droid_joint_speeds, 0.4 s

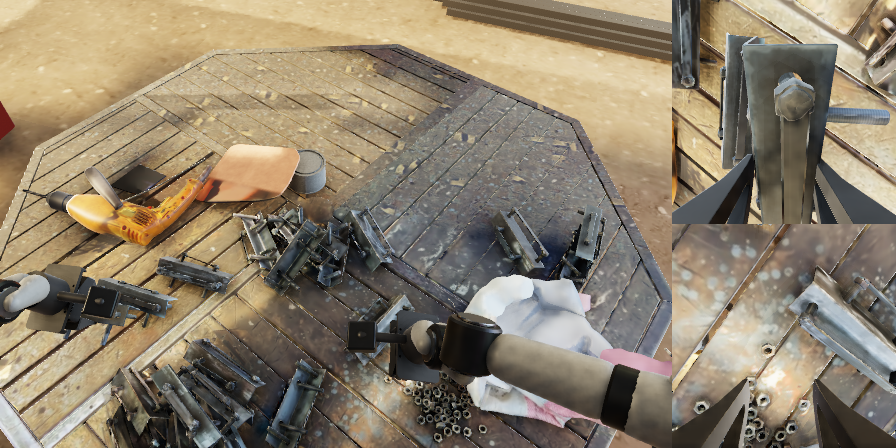R joints -44 64 -67 -128 7 45 -34, 378 -132 87, 21 25 -95, 98 -10 19, 40. L joints -70 61 -88 -66 6 -23 -36, 464 371 119, 29 -24 -93, -93 18 -33, 36. Camera 6 -22 879, 64 -2 -77, -3 -100 0

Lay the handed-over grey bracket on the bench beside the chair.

[-0.08, -0.34, -0.10, 0.22, -0.10, 0.36, -0.21, 0.56, 0.13, -0.10, -0.05, 0.36, -0.33, -0.17, 0.42, 1.00]
